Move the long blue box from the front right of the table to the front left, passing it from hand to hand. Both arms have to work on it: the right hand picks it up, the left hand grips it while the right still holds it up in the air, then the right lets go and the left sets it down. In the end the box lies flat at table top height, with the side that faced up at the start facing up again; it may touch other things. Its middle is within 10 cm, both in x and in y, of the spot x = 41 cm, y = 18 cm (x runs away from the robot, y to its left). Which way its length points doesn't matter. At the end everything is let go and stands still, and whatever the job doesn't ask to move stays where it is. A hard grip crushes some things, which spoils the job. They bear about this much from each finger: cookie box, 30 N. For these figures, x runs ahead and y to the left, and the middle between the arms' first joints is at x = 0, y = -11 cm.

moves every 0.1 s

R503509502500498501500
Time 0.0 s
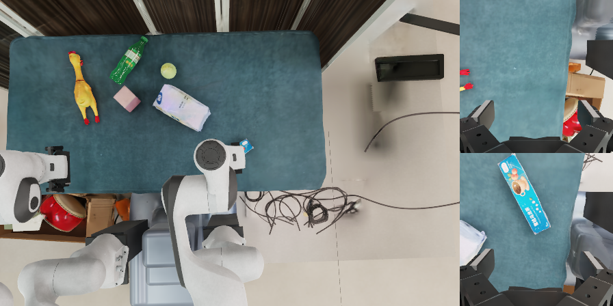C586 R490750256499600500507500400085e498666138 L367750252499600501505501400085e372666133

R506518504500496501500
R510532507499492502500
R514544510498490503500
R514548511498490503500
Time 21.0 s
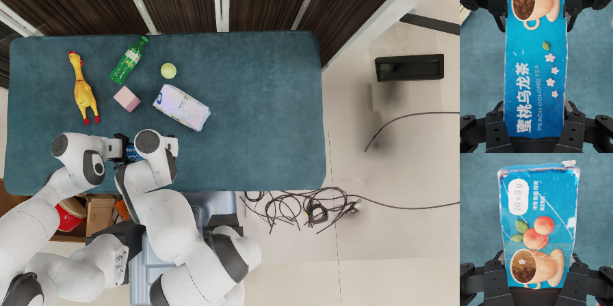C586 R428794269483599500502500400047e484660190 L407795269534594500502500400047e374659182

hold
hold
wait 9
R500499500500501500538
R500499500500501500538
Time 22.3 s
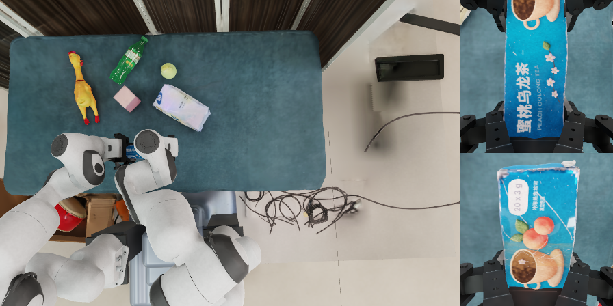C586 R428794269483598500502500400055e484660190 L407795269534594500502499400047e374659182

R501499500500500500536
R501498500500500500524
R502492500500500500511
R503485500
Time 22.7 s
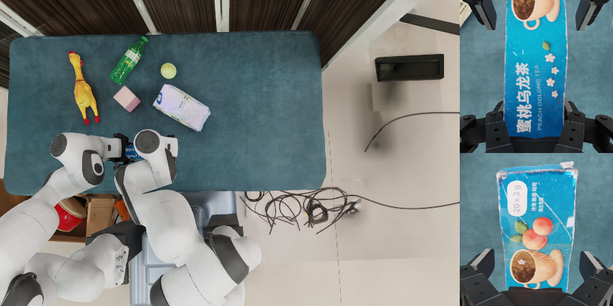C586 R428793269482598500502500400085e485660189 L407794269534594500502500400047e373659181

R506472499 L491501500
R508460499 L481501500
R509453500 L467501501
R510451501 L456501501
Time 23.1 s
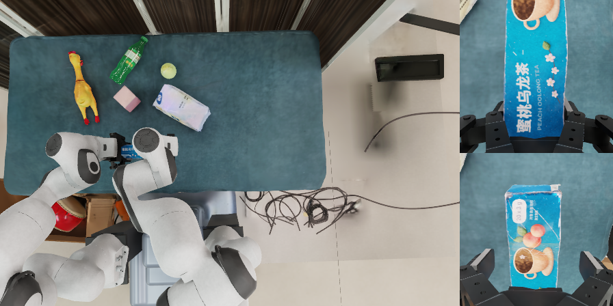C586 R430783269482598500502500400085e489659182 L402795269535594500502500400047e373659182

R509456501 L454501500
R509462501 L453501499
R508467502 L454501499
R508471502 L454501499
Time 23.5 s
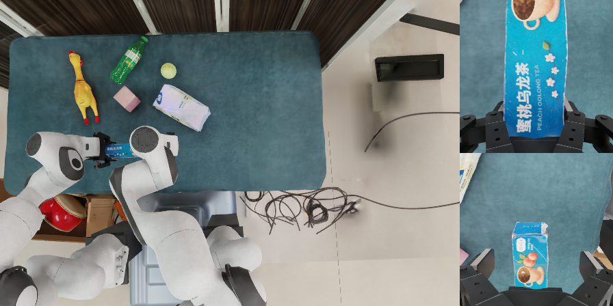C586 R432771268482598500502501400085e493658173 L387795270535594501502500400047e370659181

R506476503 L453502500
R505480503 L453501501
R505484503 L453501502
R504490503 L453503503
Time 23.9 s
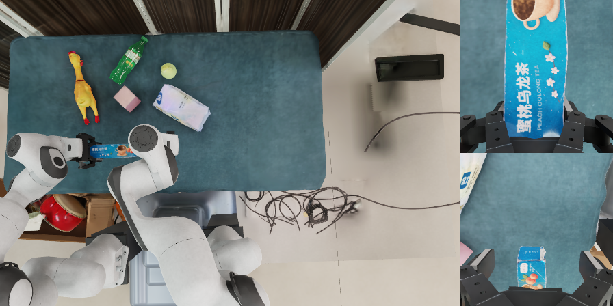C586 R433765268482598500502501400085e495658170 L373794270535594501503500400047e367659181

R503494503 L452505503
R502497503 L453507504
R502499503 L453514505
R501499503 L453521506
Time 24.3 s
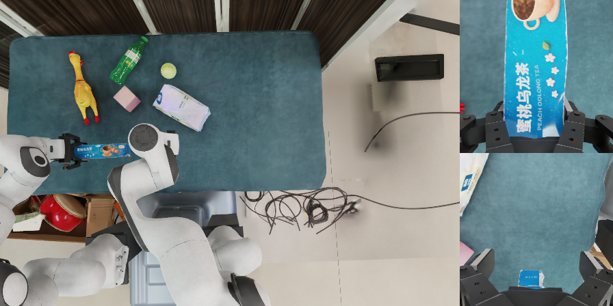C586 R434764269482598500501500400085e495658169 L359794270536593503503502400047e365659182

R500500503 L456526506498502502500
R498501502 L460535506497502502500
R497502501 L464543506497501502500
R497502500 L472542507497500501500
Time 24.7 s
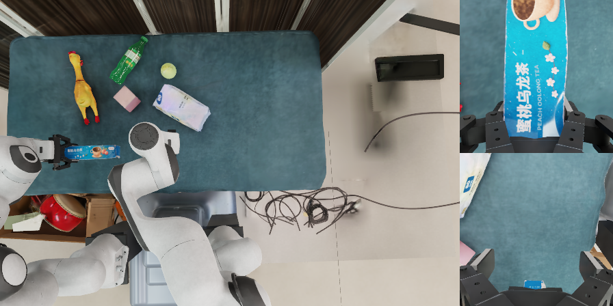C586 R434763269483598500501500400085e495658170 L348800269535594502501501400047e363661190

R497502500 L478548508
R497502500 L482553509
R498502501 L486547509
R499502501 L490547508
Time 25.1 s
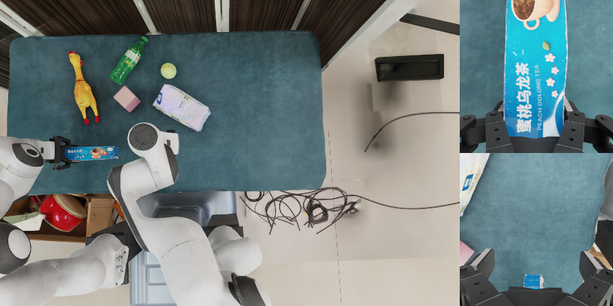C586 R434763269483598500502500400085e495658170 L343810269536593501501500400047e362665201

R499502502 L494546508
R499502502 L496542509
R499502502 L497538508
L497529507
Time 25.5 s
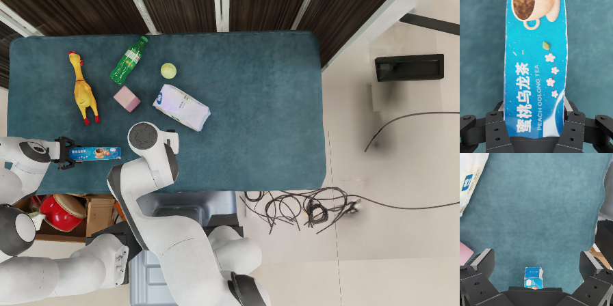C586 R434764269483598499502500400085e495658170 L343819270536593500501499400047e362669208

L497520507
L497514507
L497511506
L497510506501499502539
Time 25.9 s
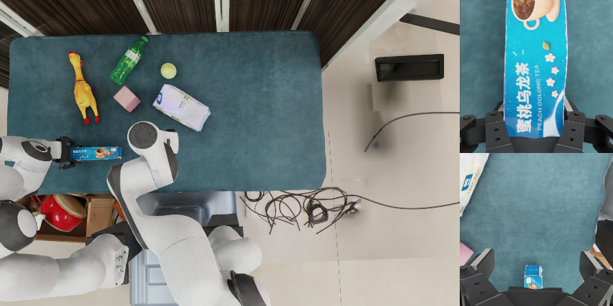C586 R433764269483599499502500400085e495658171 L342821270535594500501499400047e361671211

L498510505501499502539
L498509504500500501538
L499508502500500501526
L496497501500500501513
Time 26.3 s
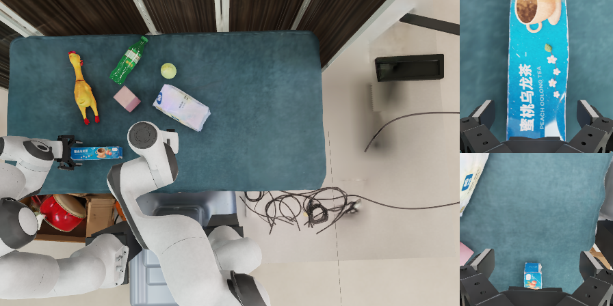C586 R433764269483599499502500400085e495658171 L342822271535594500502500400084e361671212

L493487501
L488472501
L485460499
L486457496
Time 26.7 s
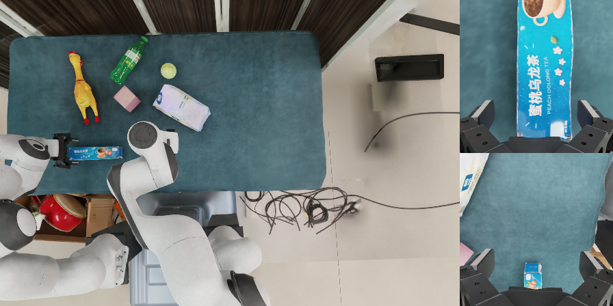C586 R433764269483599499502500400085e495658171 L339819273534594501501501400085e361670210

L489455494
L492459492
L494465491
L496471490497499500500
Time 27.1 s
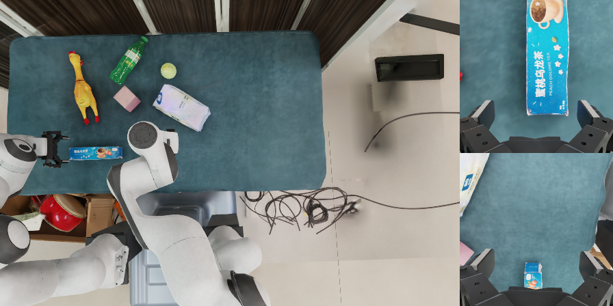C586 R433764269483598500502500400085e495658171 L335809274534594503501503400085e360666203

L497476489497499500500
L498481489496499500500
L499483490496499500500
L498484490497499500500
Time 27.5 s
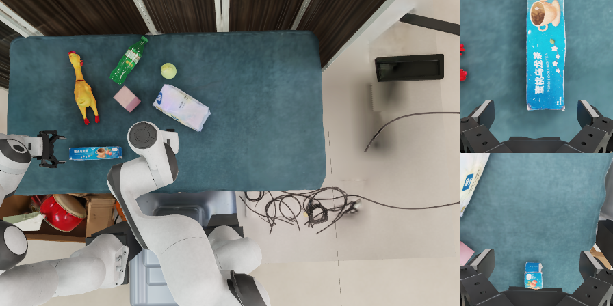C586 R433764269483598500502500400085e495658171 L334805274534594503501503400085e360665200

L498483491497499500500
L497483491497499500500
L497482490497499500500
L498484490497499501500
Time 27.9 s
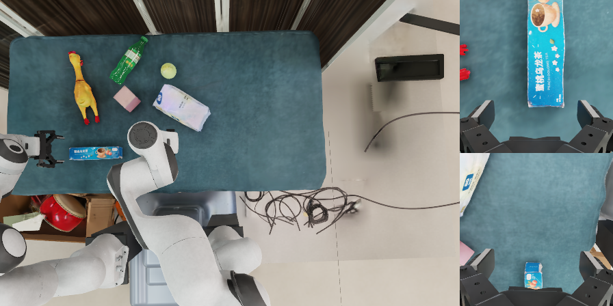C586 R433764269483598500502500400085e495658171 L333803274535594503501503400085e360665198

L499487490497499501500
L501489490496499501500
L501491490496499500500
L501492490496499500500
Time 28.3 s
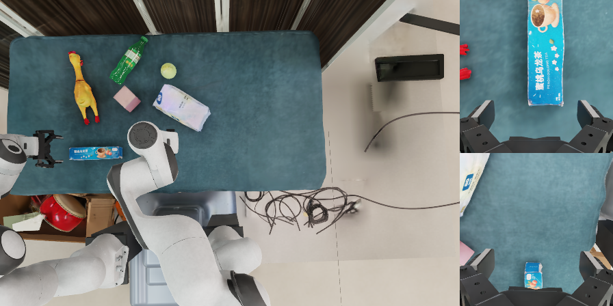C586 R433764269483598500502500400085e495658171 L333802274535594502501502400085e360664197

L501492491497499500500
L500492492
L501494495
L502497496
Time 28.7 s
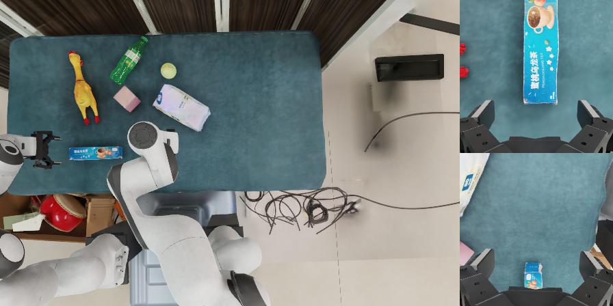C586 R433764269483598500502500400085e495658171 L333799272535594501502500400085e360663196

L503500497
L503502497
L502503498
L501502500
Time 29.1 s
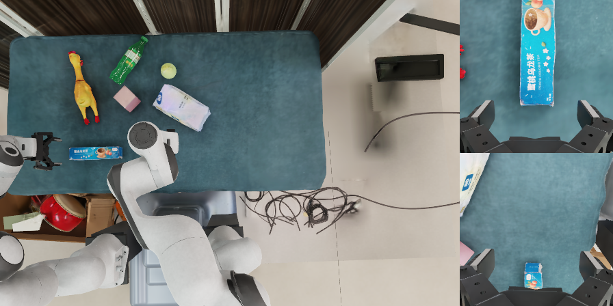C586 R433764269483598500502500400085e495658171 L333799271535594500502500400085e360663195

hold
L500501502
L499500502
L499500502
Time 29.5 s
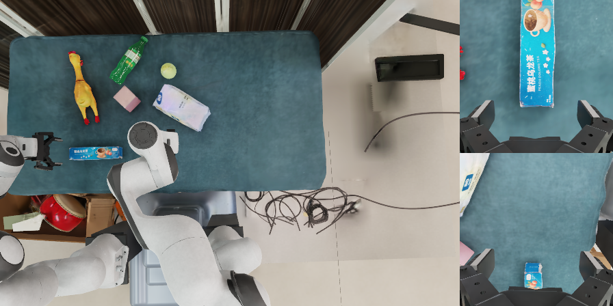C586 R433764269483598500502500400085e495658171 L334799271535594500501500400085e360663195

L498500502
hold
hold
hold
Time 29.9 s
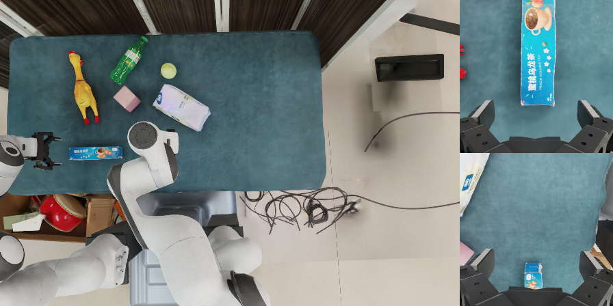C586 R433764269483598500502500400085e495658171 L333799271535594501502500400085e360663195

hold
hold
hold
hold
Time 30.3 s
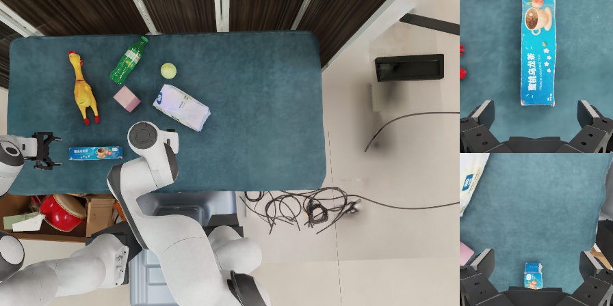C586 R433764269483598500502500400085e495658171 L333799271535594501502500400085e360663195

hold
hold
hold
hold
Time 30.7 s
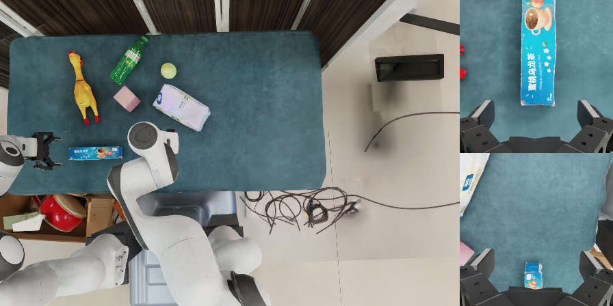C586 R433764269483598500502500400085e495658171 L333799271535594501502500400085e360663195

hold
hold
hold
hold
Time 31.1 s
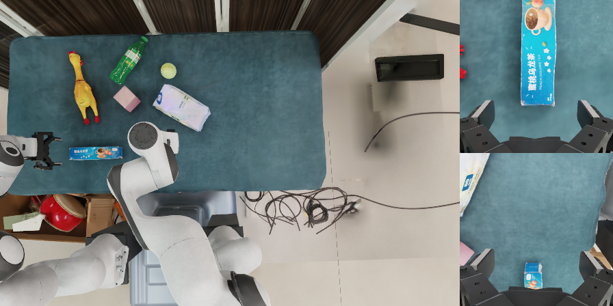C586 R434764269483598500502500400085e495658171 L333799271535594501502500400085e360663195

done
